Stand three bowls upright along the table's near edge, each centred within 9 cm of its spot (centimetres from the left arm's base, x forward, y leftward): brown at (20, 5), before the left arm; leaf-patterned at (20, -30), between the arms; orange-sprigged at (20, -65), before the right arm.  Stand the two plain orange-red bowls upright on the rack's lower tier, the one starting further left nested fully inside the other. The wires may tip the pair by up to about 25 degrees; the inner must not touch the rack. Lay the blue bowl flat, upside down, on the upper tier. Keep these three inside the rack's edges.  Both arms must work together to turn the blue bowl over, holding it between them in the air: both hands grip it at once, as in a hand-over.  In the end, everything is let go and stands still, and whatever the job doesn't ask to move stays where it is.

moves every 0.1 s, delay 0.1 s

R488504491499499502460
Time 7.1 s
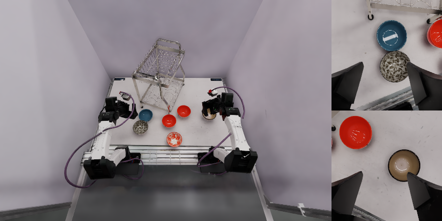C559 R570700374467567566588497547086 L437697368535567566593485466085

R476508483498499505460
R469510478497499506461
R466508476498500508488
R467506478498502508492
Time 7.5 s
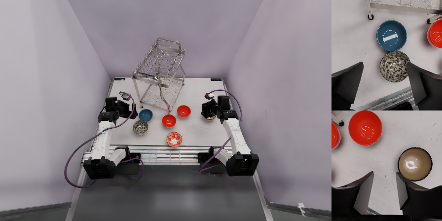C559 R563703368462568563586501551040 L437697368535567566593485466085

R469507480498503508500
R468506482498503509500
R468506483499504509500
R469506484499504509500
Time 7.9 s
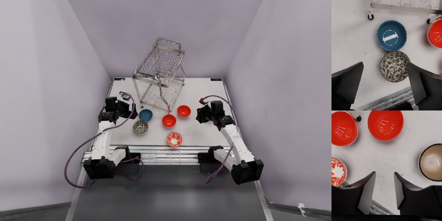C559 R552706359456568559584509553036 L437697368535567566593485466085

R467506484499504509500
R467506485499505510500
R469506487500505509500
R468507487500506509500
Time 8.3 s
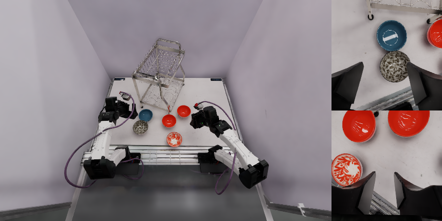C559 R541710351450567555582516555036 L437697368535567566593485466085

R469507489500507509500
R470506491501507509500
R479503498501507508500
R484502502502508507500
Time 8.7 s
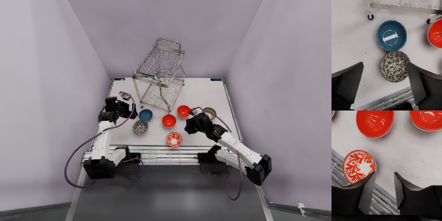C559 R531715343446566552580522556036 L437697368535567566593485466085

R486501504503507506500
R486504502503506505500
R486505501503505504500
R488503504503505504500
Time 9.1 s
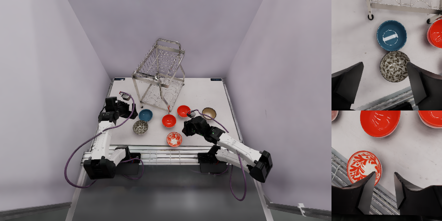C559 R528717341445565553581524554036 L437697368535567566593485466085

R490502505503505504500
R491500505503505504500
R491501504503504503500
R490500504503504503500
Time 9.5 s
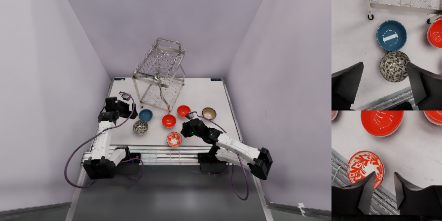C559 R526720340445564554581525553036 L437697368535567566593485466085

R492500504503504503500
R494499505502504503500
R496497506502504503500
R496495507503503503500
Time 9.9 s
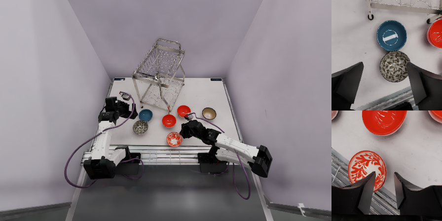C559 R524721339446564554581525553036 L437697368535567566593485466085

R497496507503503503500
R497496507503503503500
R497496506502503502500
R497496505502502502500
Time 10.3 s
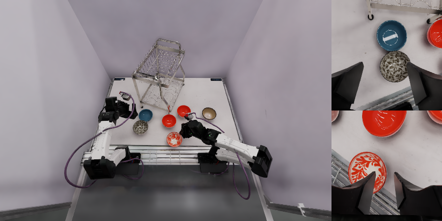C559 R524721340446563555582525552036 L437697368535567566593485466085

R498497504
R498497502
R499498501
hold
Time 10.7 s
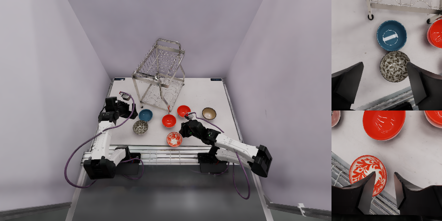C559 R523720341445561557582525551036 L437697368535567566593485466085

hold
hold
R498512497
R495522496
R494529495
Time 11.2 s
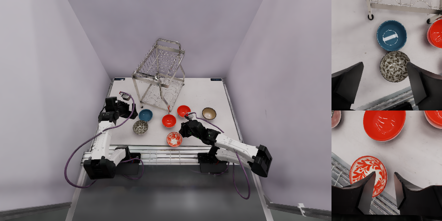C559 R523721341445561557582526551036 L437697368535567566593485466085

R495521498
R494513501
R493508502502501503500
R494510501501501503500
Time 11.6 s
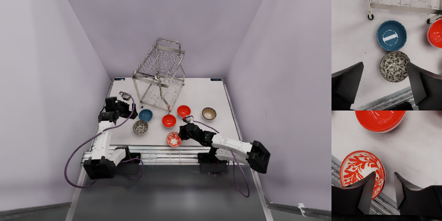C559 R522730339446564556582524551036 L437697368535567566593485466085

R496511500
R496509501
R497508500
R497508500
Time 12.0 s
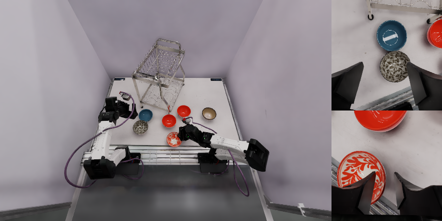C559 R521733339446563556582525551036 L437697368535567566593485466085

R497508499
R497506500
R498504500
hold
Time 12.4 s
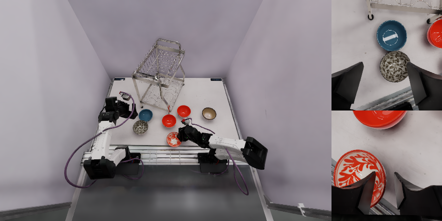C559 R520736338446563556582525551036 L437697368535567566593485466085

hold
hold
R502502499
R502502499
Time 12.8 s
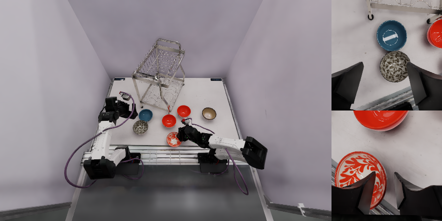C559 R519735339445562556582526551036 L437697368535567566593485466085

R501501500
R501500500
hold
R500500500500500499464
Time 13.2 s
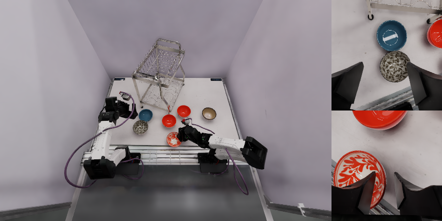C559 R520736339446562556582526551036 L437697368535567566593485466085

R500500500500500499464
R500500500500500499477
R501501500500500499494
R500500500500500499494
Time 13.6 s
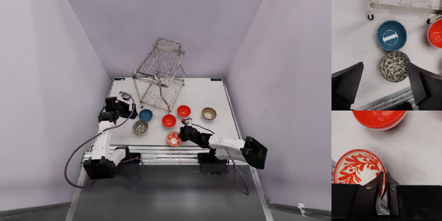C559 R520736339446562557582526551006 L437697368535567566593485466085

R501500500500500499494
R501481500
R501461500
R503443500
R502428503
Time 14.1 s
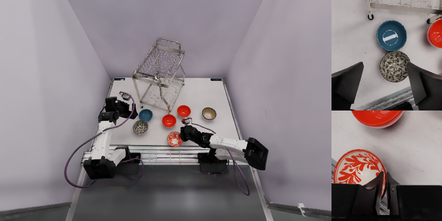C559 R521732338448565556583524550006 L437697368535567566593485466085

R517435507502499502494
R534449508
R547470509
R546480505498496498494
